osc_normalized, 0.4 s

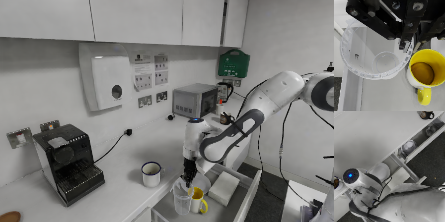R 545 233 -18, 0 9 -100, -1 -100 -9, 8. Camera 228 773 601, 61 -71 -35, -76 -65 0

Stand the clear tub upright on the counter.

[-0.029, -0.069, 0.389, 0.000, 0.000, 0.000, 0.99]
